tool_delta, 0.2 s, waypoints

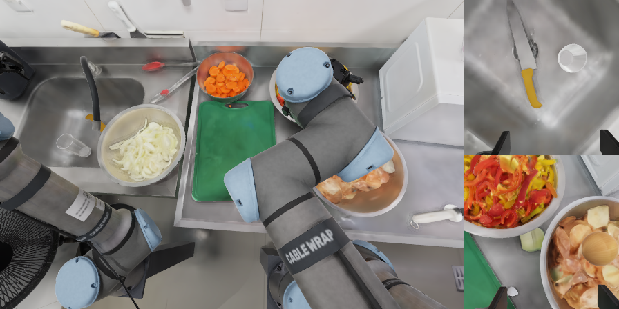R 192 541 266, 35 92 19, 81 -19 -55, 87. L -795 613 482, 0 100 0, -79 0 -61, 88. Camera 1020, -5 94 33, 100 5 0

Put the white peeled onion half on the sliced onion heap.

R469466557476509519501 L500500500500500500500
